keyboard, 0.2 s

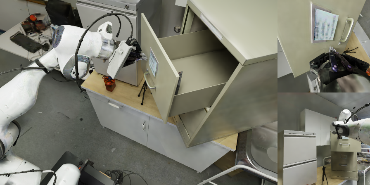R 18 505 560, 75 55 37, -49 84 -24, 0. Camera 1106, -1 81 59, 100 1 0

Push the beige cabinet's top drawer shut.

> d26 w7
